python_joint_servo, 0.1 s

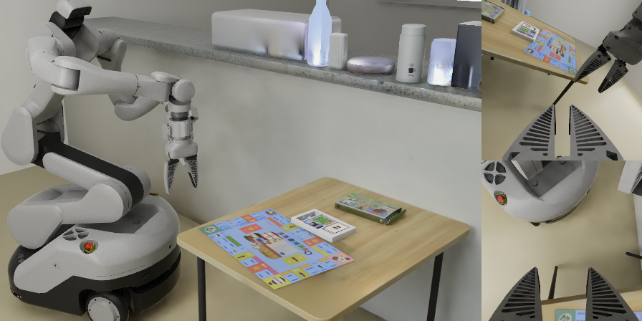R joints 40 -51 -102 -104 -2 0 78, 482 -166 90, -1 1 -100, 60 80 0, 90. L joints 62 20 -3 -139 -68 77 13, 429 2 112, 50 -66 -56, -49 -75 45, 26. Base. Camera 1262 -1759 828, -32 88 -34, 94 34 0
right.servo_j([0.695, -0.891, -1.779, -1.812, -0.038, 0.003, 1.364])
right.gripper.move(0.090)
left.servo_j([1.076, 0.350, -0.052, -2.434, -1.194, 1.340, 0.223])
left.gripper.move(0.026)
base.move(0.000, 0.000, 0.000)

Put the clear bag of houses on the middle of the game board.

right.servo_j([0.760, -0.857, -1.866, -1.787, -0.026, 0.049, 1.324])
right.gripper.move(0.091)
left.servo_j([1.064, 0.368, -0.026, -2.427, -1.250, 1.312, 0.265])
left.gripper.move(0.027)
